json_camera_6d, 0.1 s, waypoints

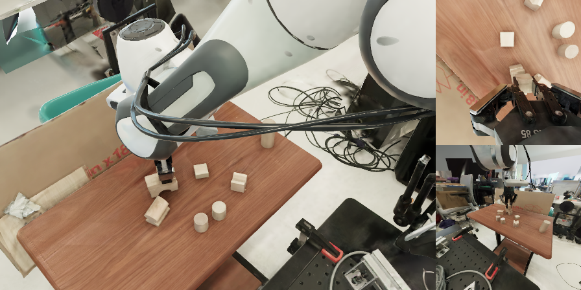R -110 57 843, 0 66 75, 22 73 -65, 29. Camera 736, 0 -66 -75
{"arm": {"position": [-0.110, 0.057, 0.843], "rotation": [0.976, -0.165, 0.141, 0.217, 0.731, -0.647], "gripper": 0.029}}

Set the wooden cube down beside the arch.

{"arm": {"position": [-0.120, 0.023, 0.804], "rotation": [0.974, -0.165, 0.153, 0.225, 0.730, -0.646], "gripper": 0.000}}
